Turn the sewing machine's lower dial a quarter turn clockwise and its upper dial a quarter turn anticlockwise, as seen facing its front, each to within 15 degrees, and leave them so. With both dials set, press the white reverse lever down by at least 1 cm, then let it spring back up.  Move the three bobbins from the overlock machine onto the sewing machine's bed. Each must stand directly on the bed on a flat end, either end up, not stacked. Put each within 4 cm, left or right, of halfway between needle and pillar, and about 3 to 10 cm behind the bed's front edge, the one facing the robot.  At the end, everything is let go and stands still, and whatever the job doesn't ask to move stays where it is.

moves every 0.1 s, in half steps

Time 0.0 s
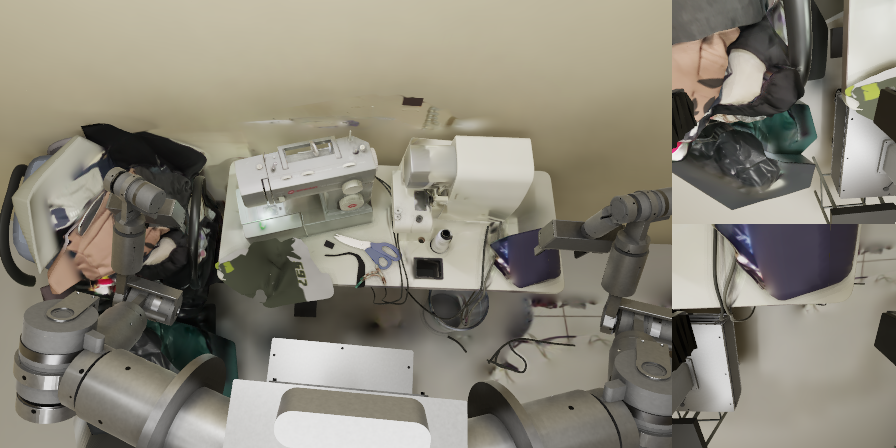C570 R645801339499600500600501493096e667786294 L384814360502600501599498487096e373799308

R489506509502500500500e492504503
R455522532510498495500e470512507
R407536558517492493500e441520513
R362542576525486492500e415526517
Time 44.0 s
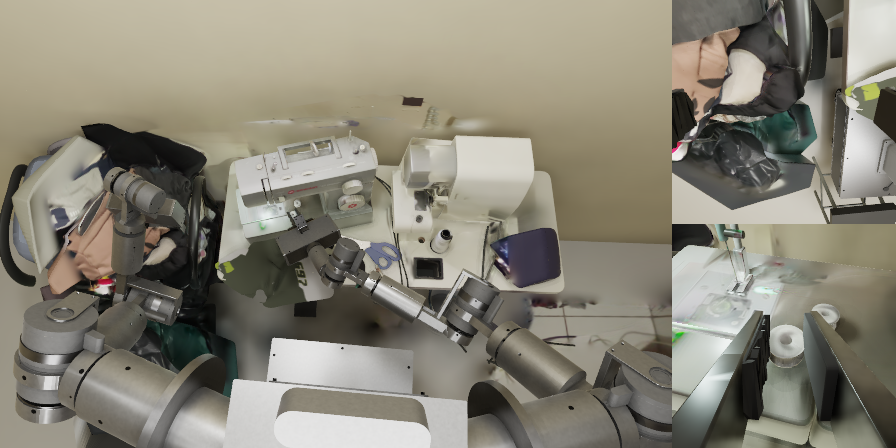C570 R469832379461550577589501545017e573781289 L384814360502600501599498487096e373799308

R491510517
R489510517
R489512517
R491512517
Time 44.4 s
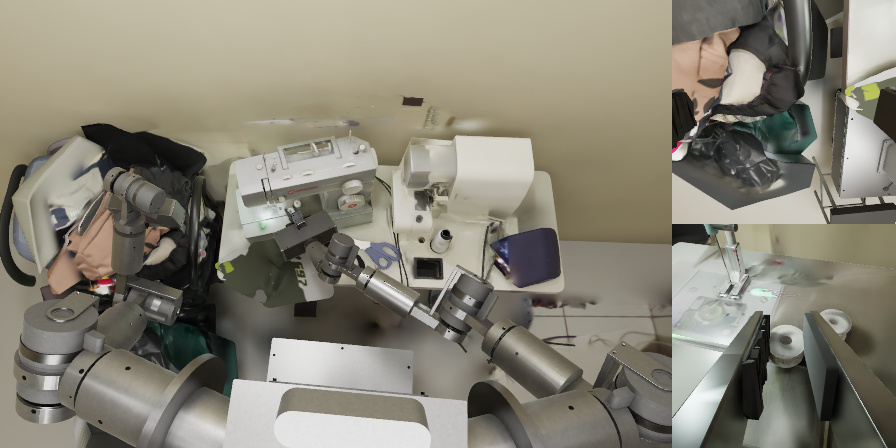C570 R467835383461550577589501545017e568777290 L384814360502600501599498487096e373799308

R495508510
R498506502
R500506500e491498489
R498504500e491498489
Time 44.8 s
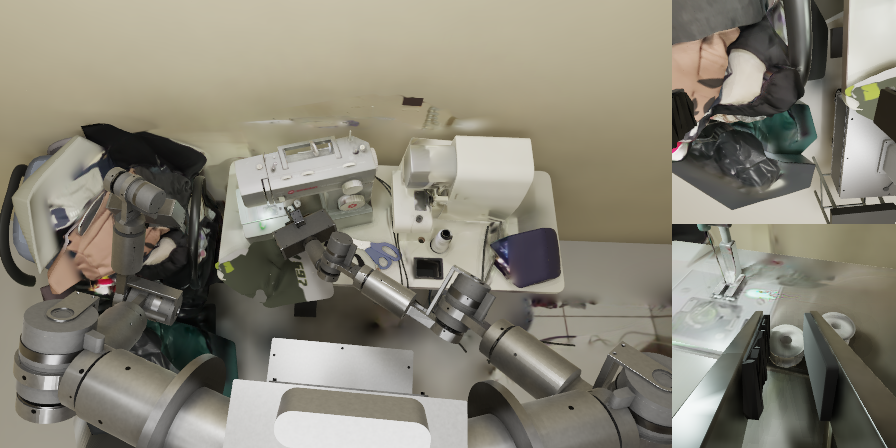C570 R466836384461550577589500545017e566775289 L384814360502600501599498487096e373799308

R500504498
hold
R500502500500500500514
R500502500500500498508
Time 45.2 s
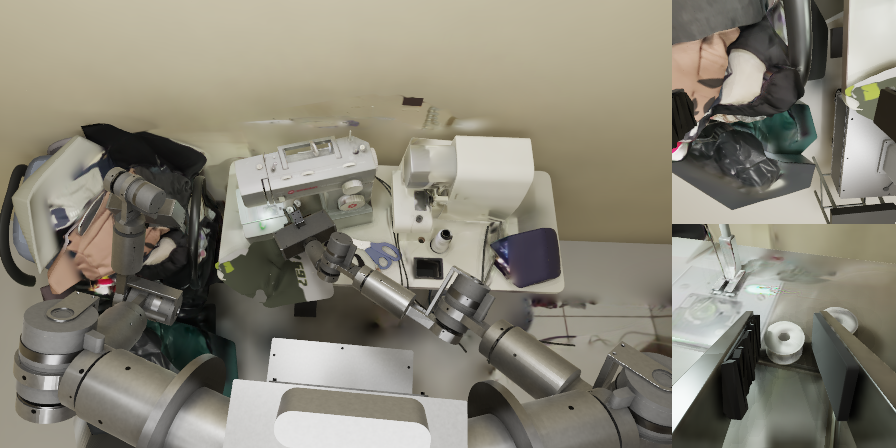C570 R466836384461550577589500545027e566775289 L384814360502600501599498487096e373799308

hold
hold
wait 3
R503494494
R505488488
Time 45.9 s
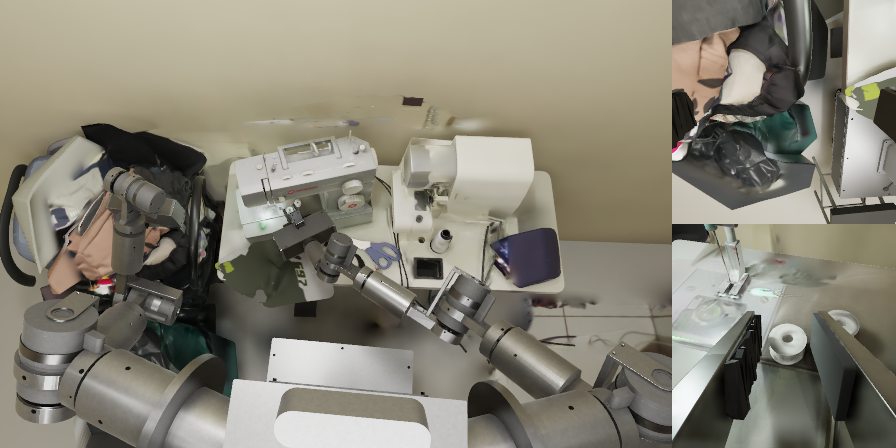C570 R466835383461550577589500545026e567776288 L384814360502600501599498487096e373799308

R507490487
R507490487
R509490485
R511488483
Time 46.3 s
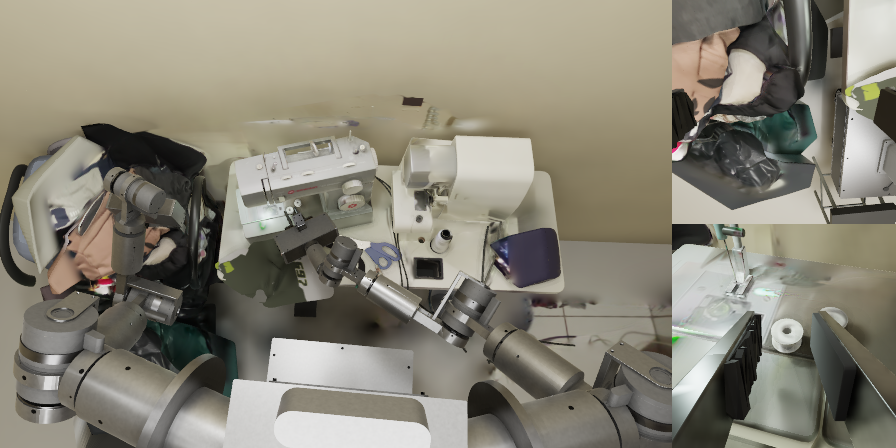C570 R468832379461550577589500545026e571781287 L384814360502600501599498487096e373799308

R511488483
R509488483
R509486483
R509486483
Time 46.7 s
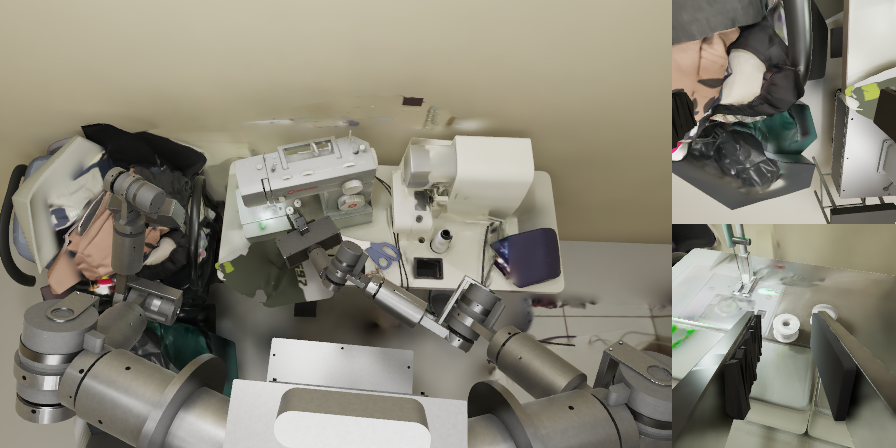C570 R470829376461550577589500545026e574785285 L384814360502600501599498487096e373799308

R509488483
R511488483
R511488483
R509488483e518510504
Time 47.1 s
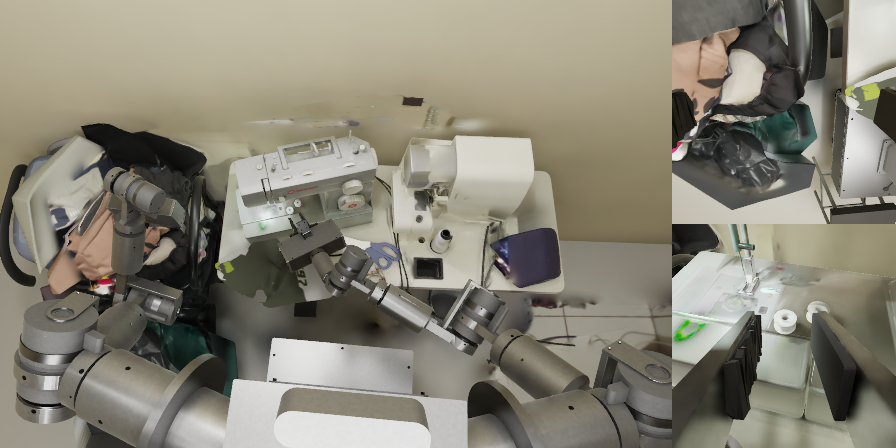C570 R472826372461550577589500545026e577788284 L384814360502600501599498487096e373799308

R509486483500500500522e516508505
R509484485502500500522
R509488483
R509488483
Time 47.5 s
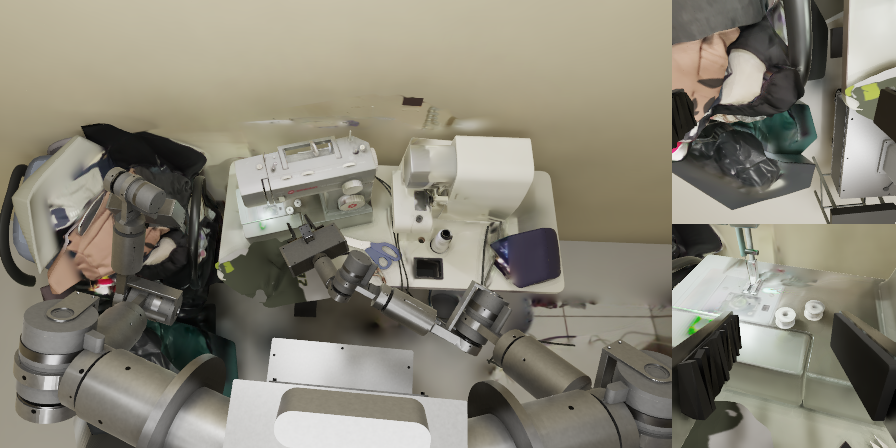C570 R474822368461550578589499545048e580790284 L384814360502600501599498487096e373799308

R505494492
hold
hold
hold
R510502501498502502500e508506499
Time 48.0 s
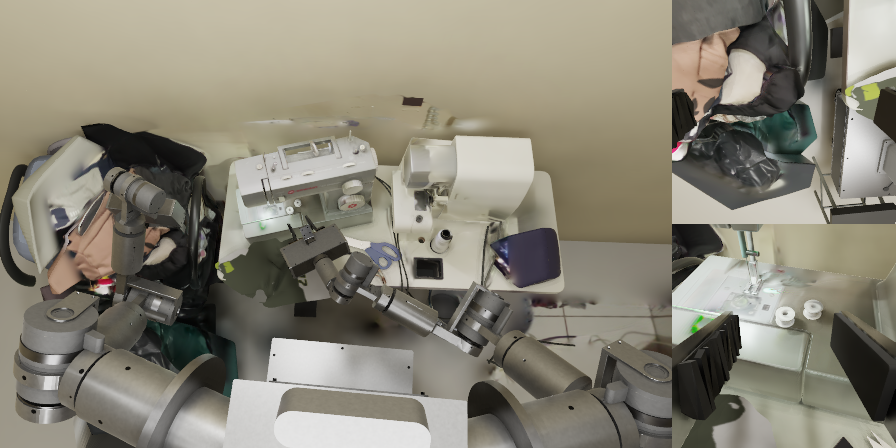C570 R475822367461550578589500545048e582791283 L384814360502600501599498487096e373799308

R541508507496504502500e530518495
R580516515494510502500e555532491
R616520520494514504500e577542485
R646520520494516504500e598548478
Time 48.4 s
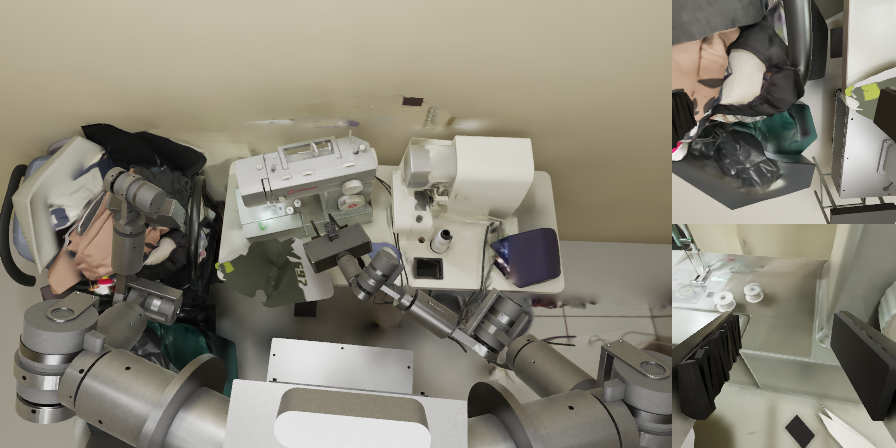C570 R495824371466552579593504538048e595798280 L384814360502600501599498487096e373799308

R674518517496520502500e612548470
R688508512498520500500e621542464
R691498504500518498500e625534459
R686488496504516496500e623524458
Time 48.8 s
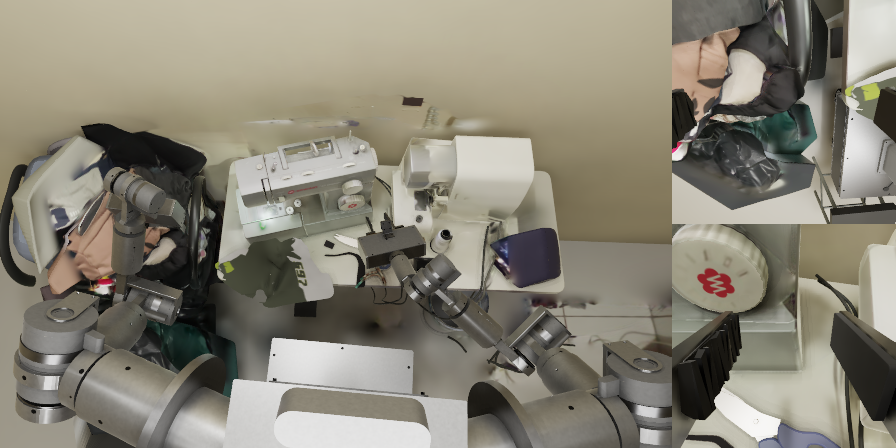C570 R535824372477552582597504524048e620806273 L384814360502600501599498487096e373799308

R668480488506514496500e615516456
R639478484506510496500e595506462
R603480483503506494500e572502472
R559488489502504496500e541500485
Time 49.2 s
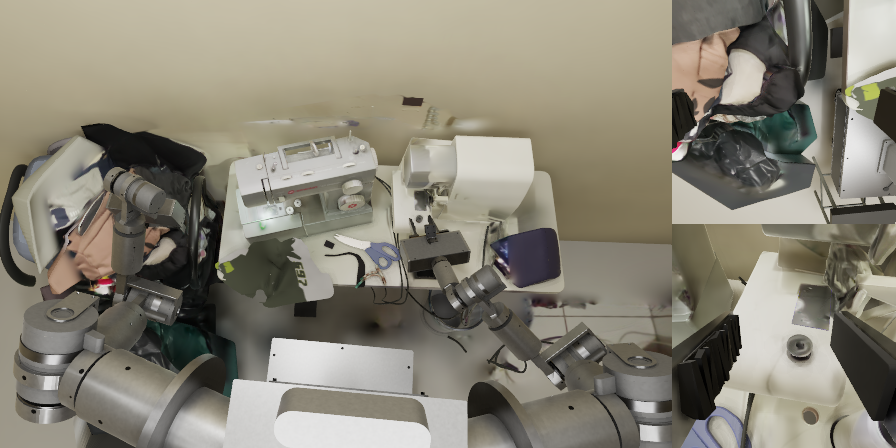C570 R562820369485550585598500517048e639808266 L384814360502600501599498487096e373799308

R520496496e514500495
R504500500
hold
hold
hold
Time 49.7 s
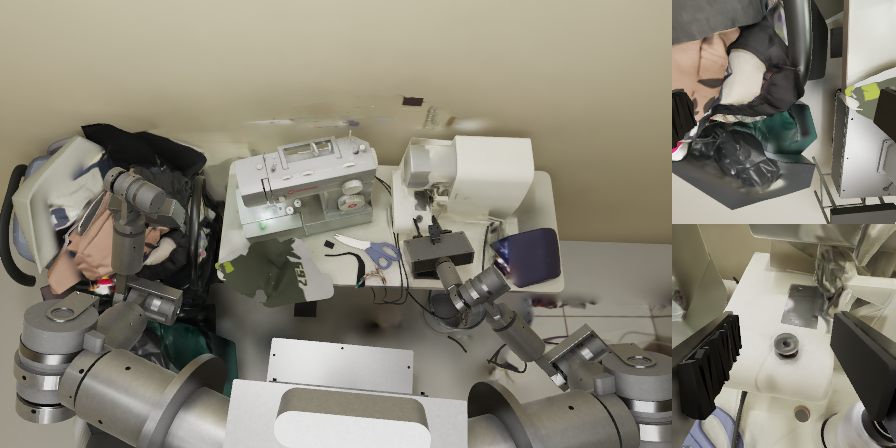C570 R563820369485550586599500517048e640808265 L384814360502600501599498487096e373799308

R499508508500500500488
R497518514500500500488
R497520514
R499518514
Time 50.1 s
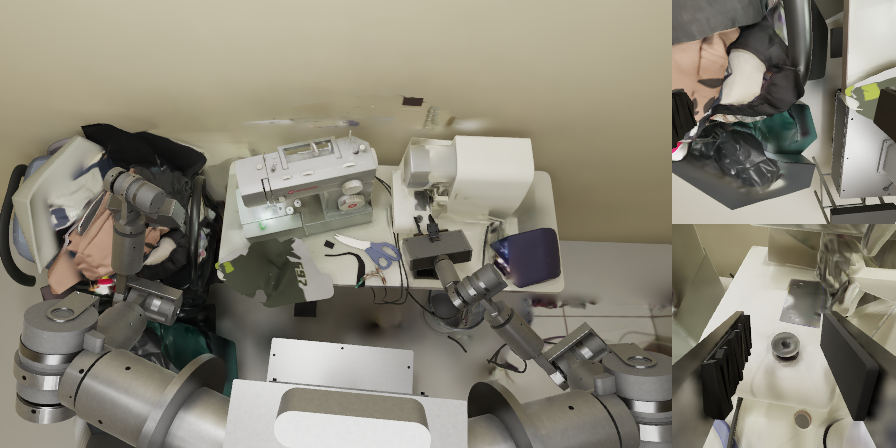C570 R563823372485550585599500517037e640808266 L384814360502600501599498487096e373799308

R499518514
R497520514
R497520514
R497520512
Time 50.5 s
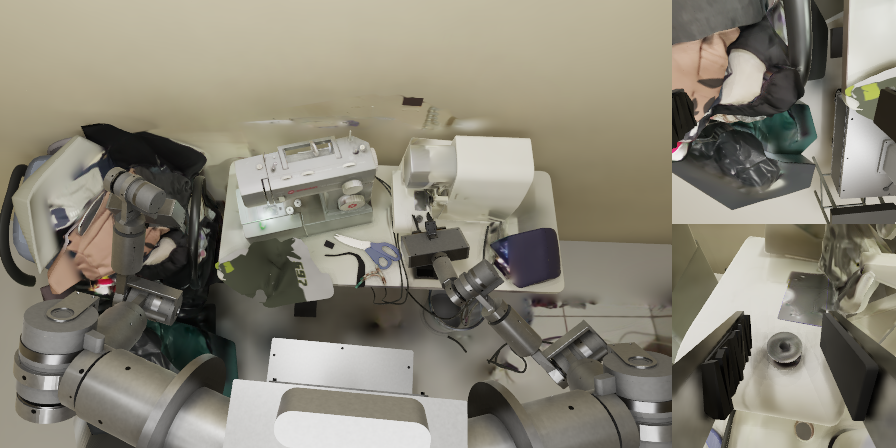C570 R563828375485550585599500517036e640807267 L384814360502600501599498487096e373799308

R499516506
R500512502
R500506502
hold
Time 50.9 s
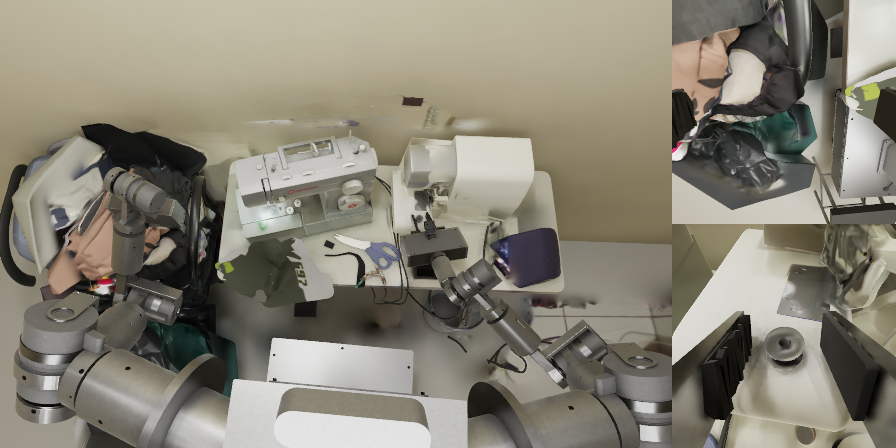C570 R563830376485550585599500517036e640807267 L384814360502600501599498487096e373799308

R498500500500500500477
R498500500500500500477
R500500500500500500494
hold
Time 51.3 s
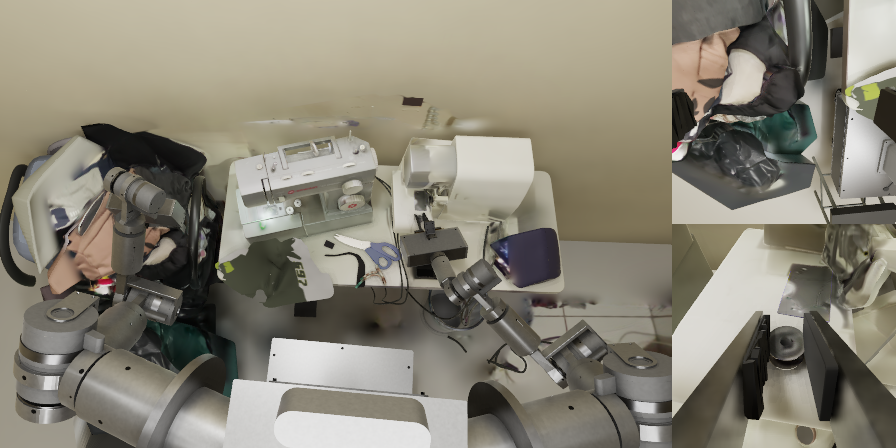C570 R563830376485550585599500517017e640807267 L384814360502600501599498487096e373799308

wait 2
R500488498500500500507
R500478496
R501476494
R503478490
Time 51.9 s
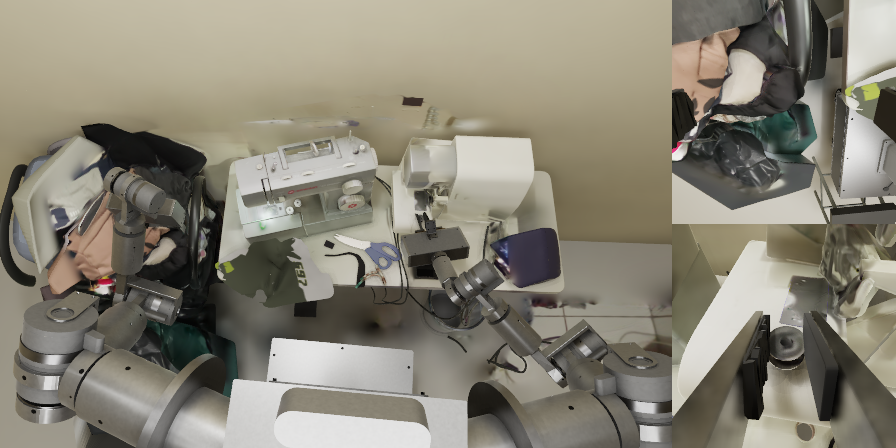C570 R563825374485550585599500517017e640807267 L384814360502600501599498487096e373799308

R503480488e495504486
R503482486e495504484
R501482484
R503482486
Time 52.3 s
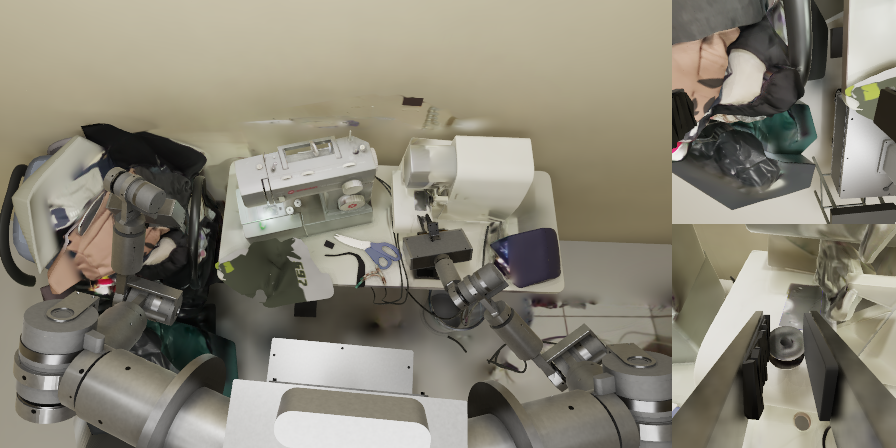C570 R563821371485550585599500517017e639808265 L384814360502600501599498487096e373799308

R503482486
R503482484
R503482484
R503482486
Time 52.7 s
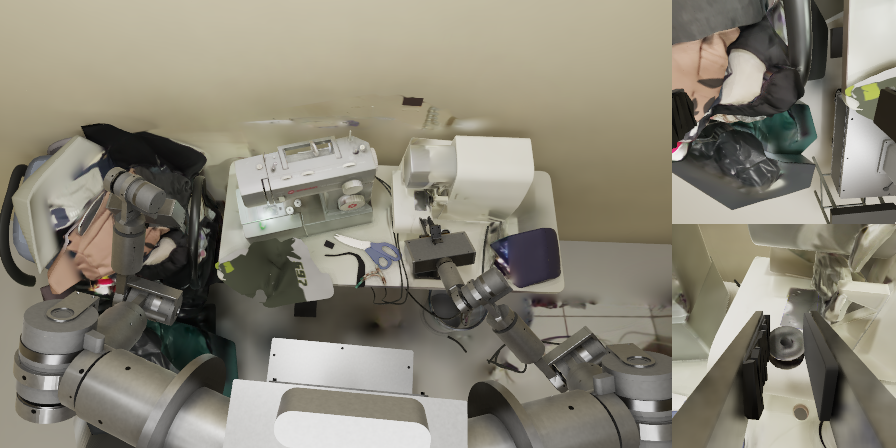C570 R564817368485550585599500517017e639808264 L384814360502600501599498487096e373799308

R501490492
hold
hold
hold
R492504503e494500502
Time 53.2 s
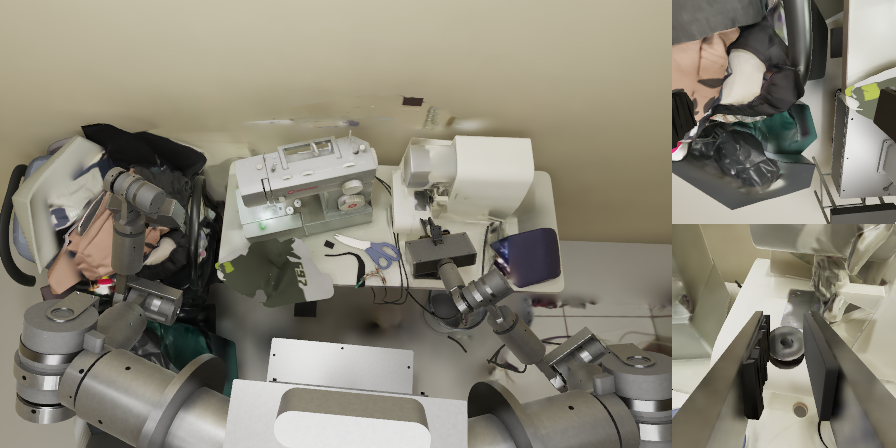C570 R564816367485550585599500517017e638808264 L384814360502600501599498487096e373799308

R468514507496500502500e477500512
R437526511495500506500e454500522
R407534516493498507500e434496530
R383538516491498507500e417492539
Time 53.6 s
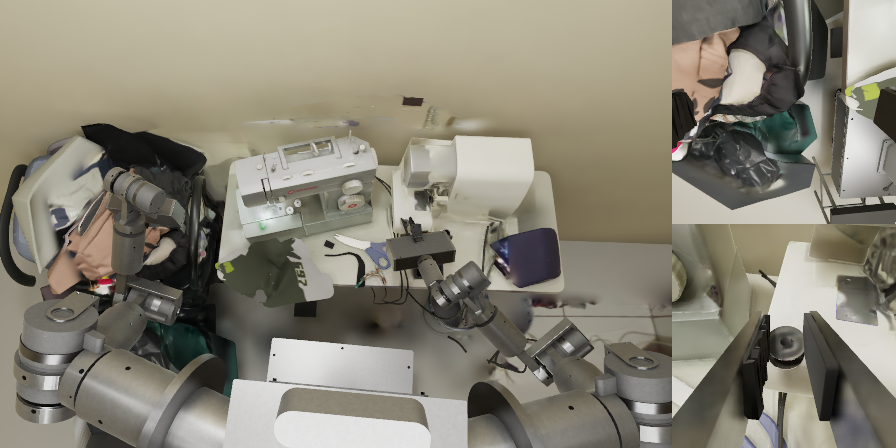C570 R548824370483554583598504517017e627807269 L384814360502600501599498487096e373799308

R365536513493498507500e405484544
R352532508494494504500e397476545
R348522505498494502500e393468545
R350512503500494500500e391460543
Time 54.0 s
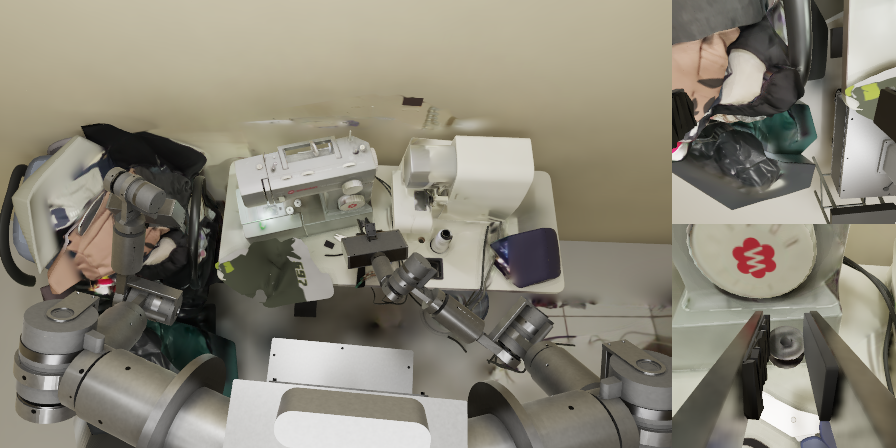C570 R516831372479556580598507520017e605802279 L384814360502600501599498487096e373799308

R358502502502494498500e395454539
R374494501506494496500e400450532
R390486503510494495500e412450526
R410480506510496495500e425452520
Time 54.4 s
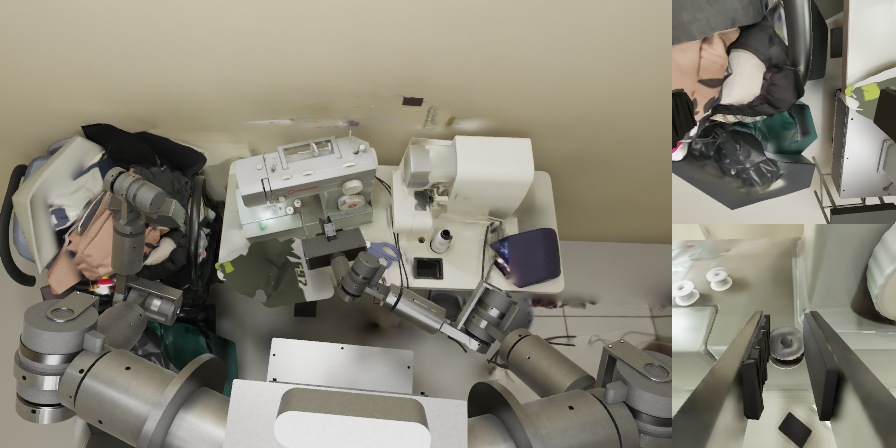C570 R491830373478553582597503524017e585791285 L384814360502600501599498487096e373799308

R432480506508496495500e441458515
R452482504508498497500e458470508
R474486502e476482504
R490494501e492494503
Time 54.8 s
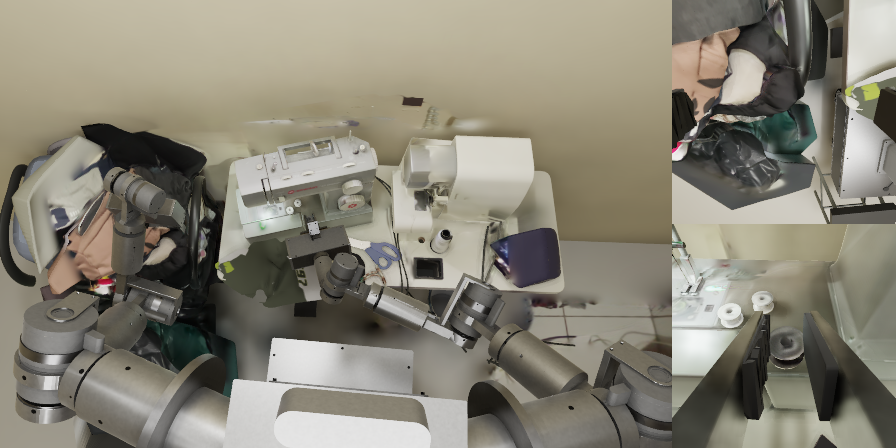C570 R482827373478550584597500525017e576785287 L384814360502600501599498487096e373799308

hold
hold
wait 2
R497504508
R495510516
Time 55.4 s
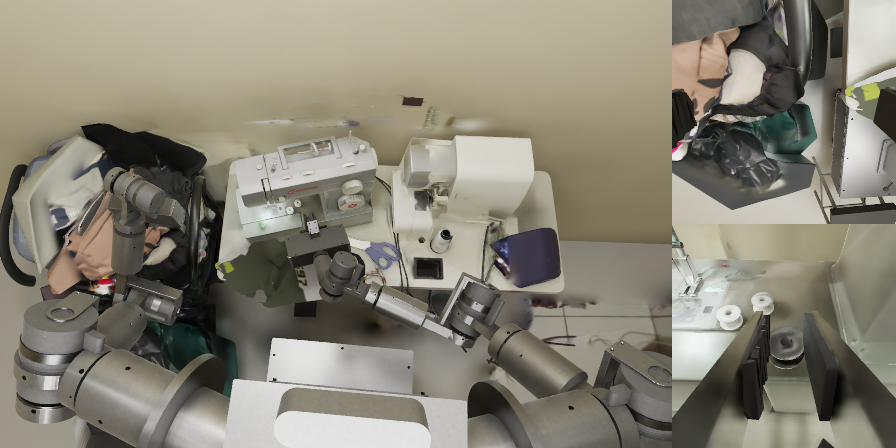C570 R481828375478550584597500525017e575784287 L384814360502600501599498487096e373799308

R496512518
R496512518e485496485
R496510518e483496483
R495514514
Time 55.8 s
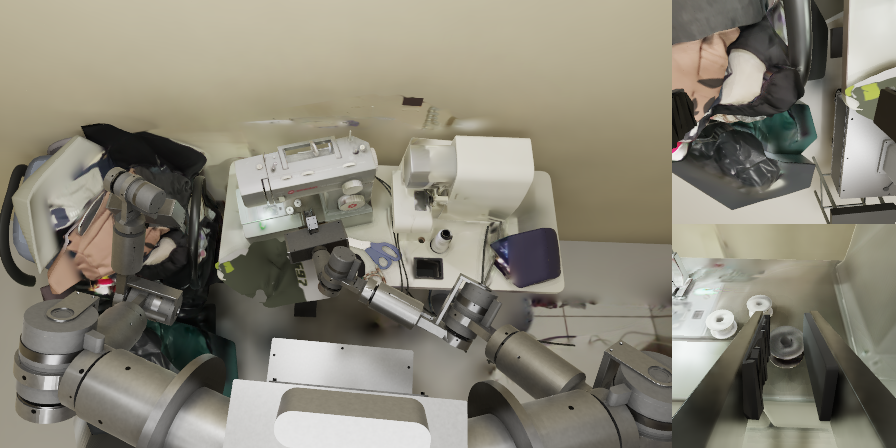C570 R480830379478550584597500525017e572783286 L384814360502600501599498487096e373799308

R493512517
R494510519
R496510518
R496510518
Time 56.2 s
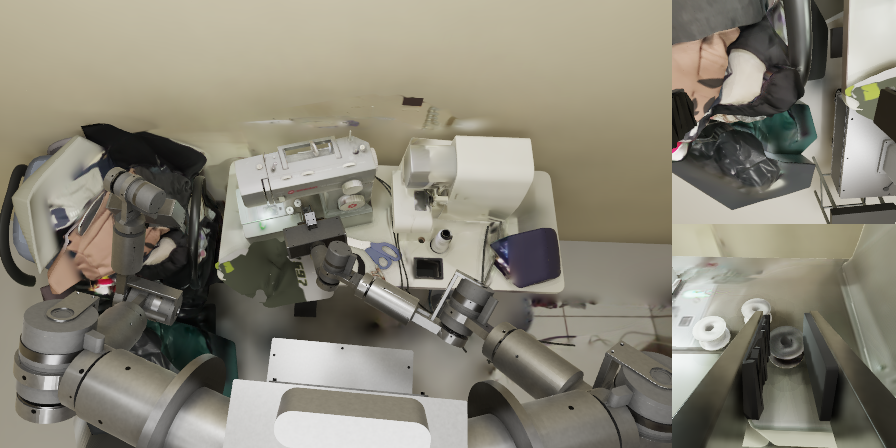C570 R479833383478550584597500525017e569779288 L384814360502600501599498487096e373799308

R496512518
R496512518
R497508510
R498506504
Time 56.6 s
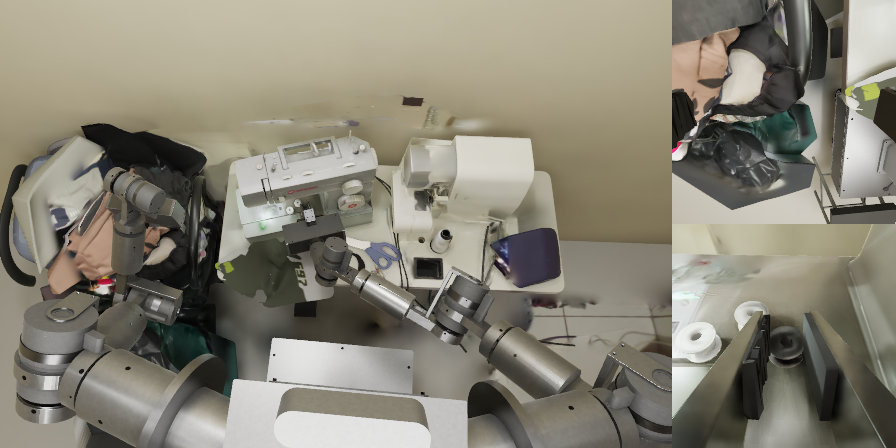C570 R478835386478550584597500525017e566776288 L384814360502600501599498487096e373799308

R500506502
R500504500e493502489
Re495502488
R500504496
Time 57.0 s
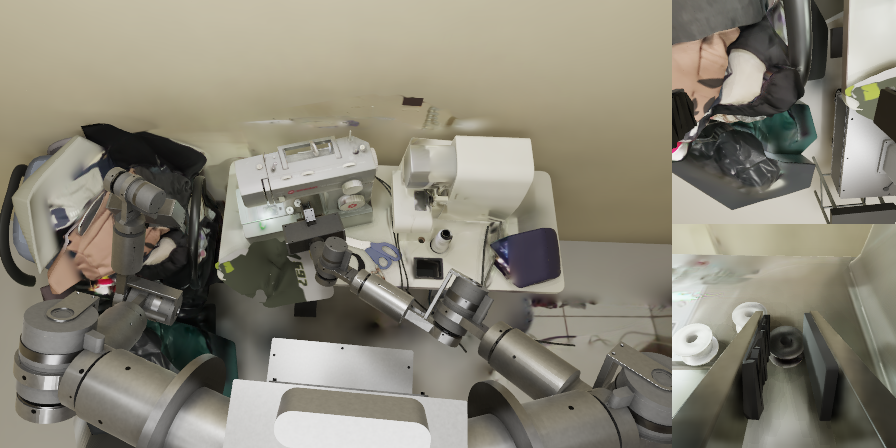C570 R478836386478550584597500525017e565776287 L384814360502600501599498487096e373799308

R500502498500500500514
R500502500500500500509
hold
hold
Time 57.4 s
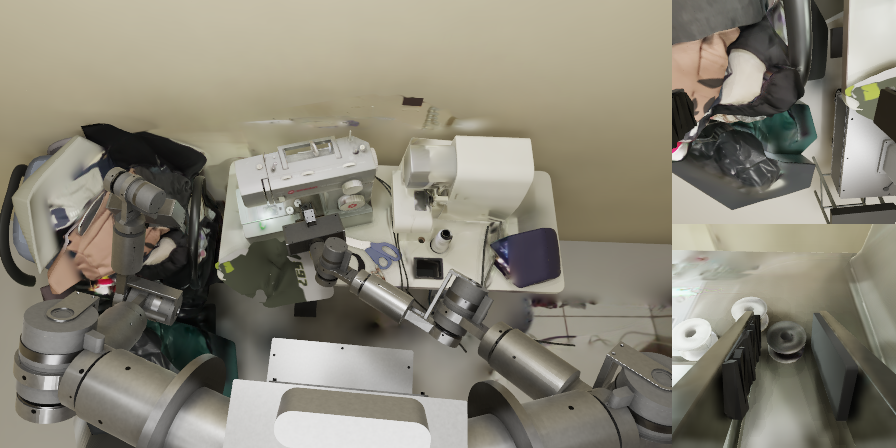C570 R479836386478550584597500525027e565776287 L384814360502600501599498487096e373799308

hold
R501494494
R503488488
R505490486
R505490486
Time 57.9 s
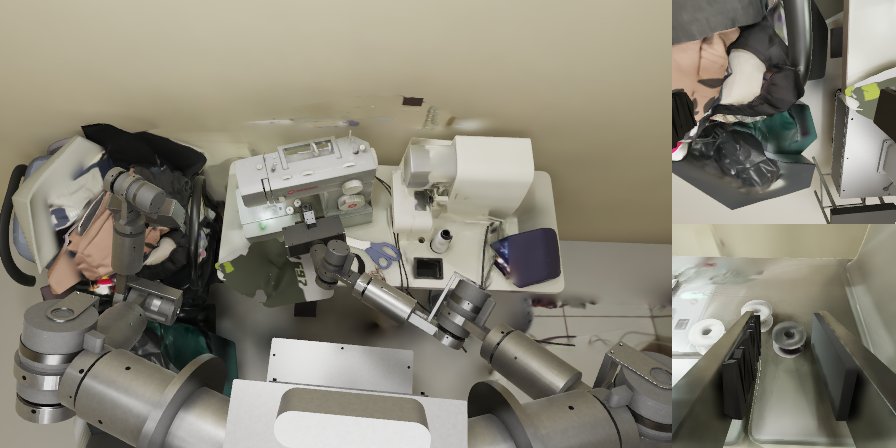C570 R479833383478550584597500525027e567779286 L384814360502600501599498487096e373799308

R505490486
R507488483
R506488481
R504488482
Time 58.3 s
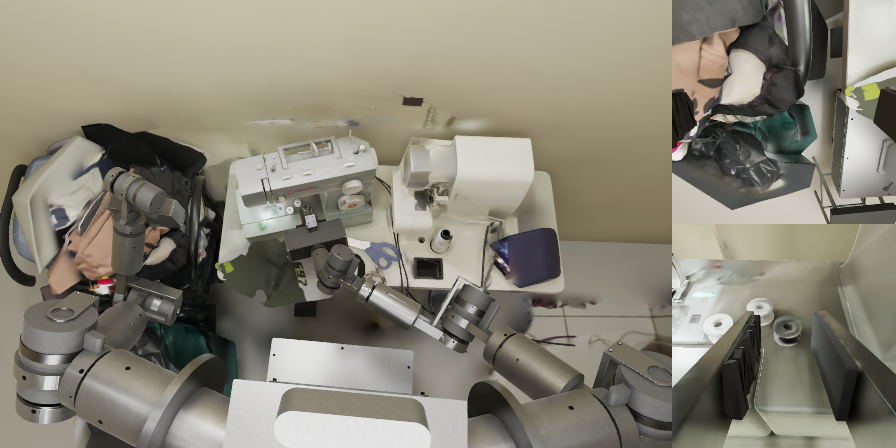C570 R480830380478550584597500525027e571783284 L384814360502600501599498487096e373799308

R505488484
R505488484
R507488483
R507488483
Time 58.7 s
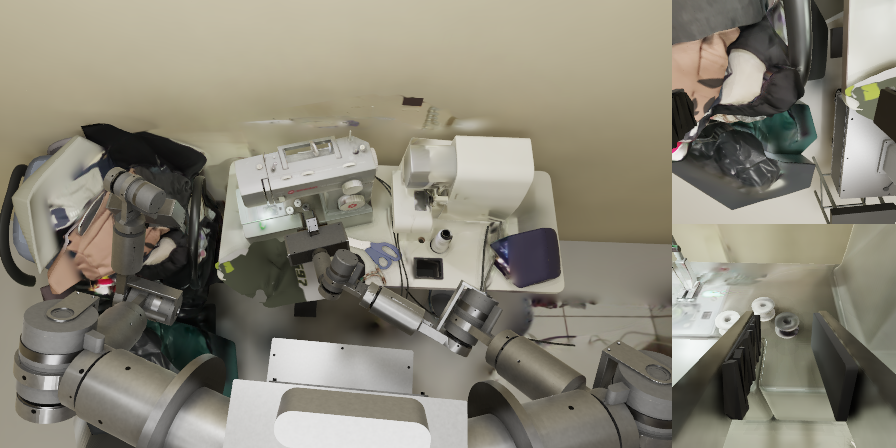C570 R481827376478550584597500525027e573785283 L384814360502600501599498487096e373799308

R504486482
R504486482e514508503
R505488484500500500521e514508505
R505486486502500500521
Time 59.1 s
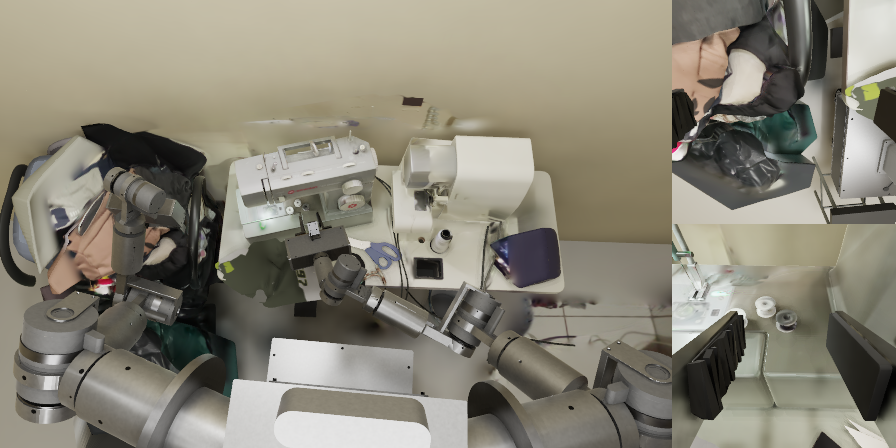C570 R482824372478550584597500525045e575787282 L384814360502600501599498487096e373799308

R504486482
R504486482
R503494492
hold
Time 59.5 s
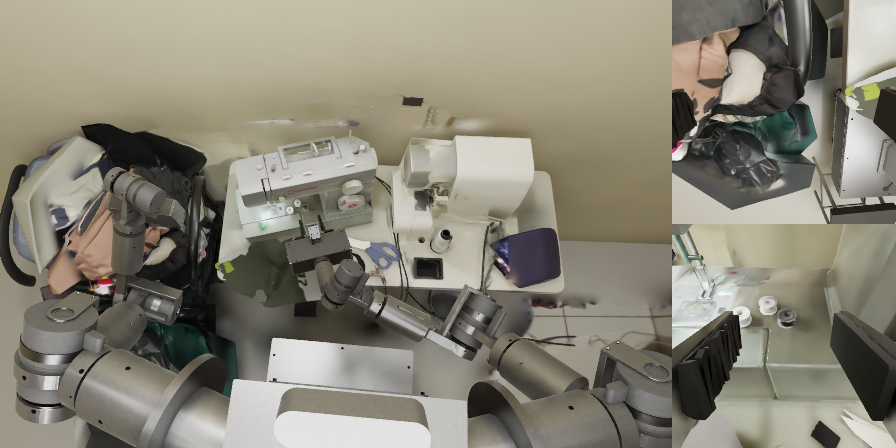C570 R483822369478549584597500525048e576789281 L384814360502600501599498487096e373799308

hold
hold
hold
hold
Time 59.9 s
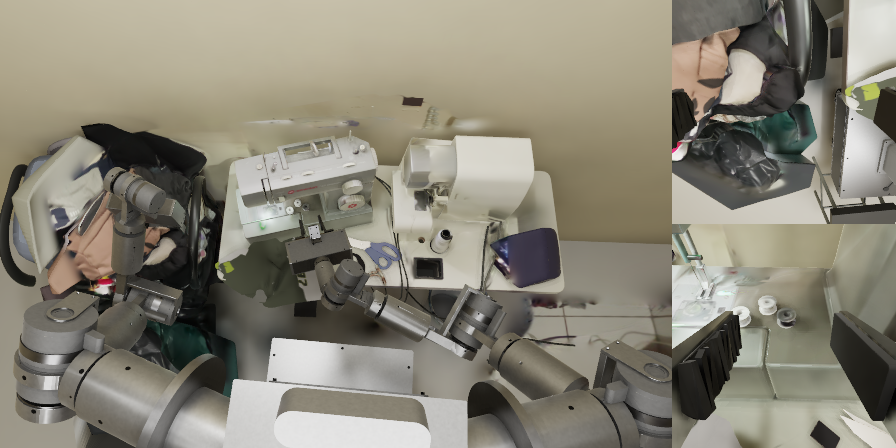C570 R483822369478549584597500525048e576789281 L384814360502600501599498487096e373799308

hold
hold
hold
hold
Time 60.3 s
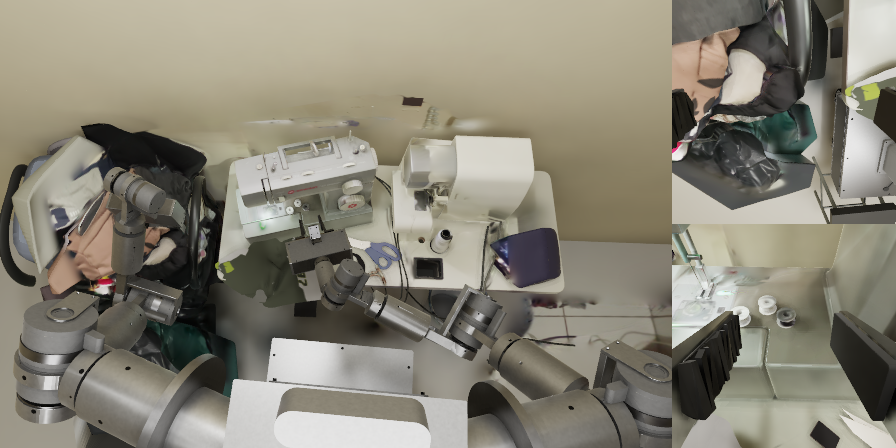C570 R483822369478549584597500525048e576789281 L384814360502600501599498487096e373799308

hold
hold
hold
hold
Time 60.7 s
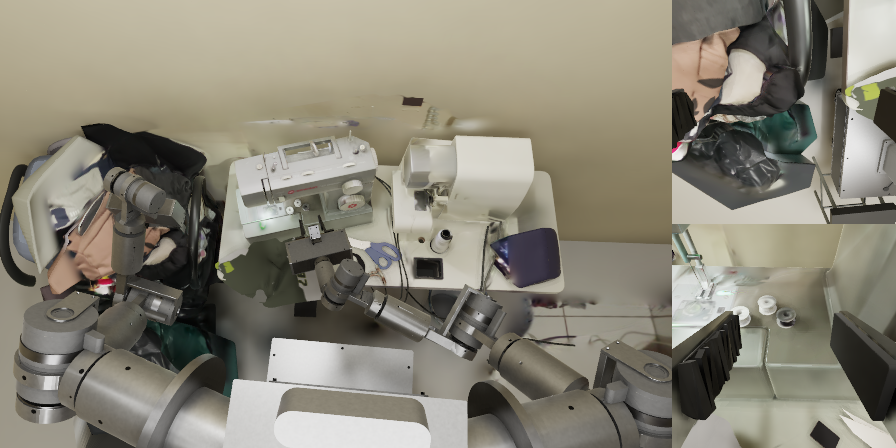C570 R483822369478549584597500525048e576789281 L384814360502600501599498487096e373799308

done
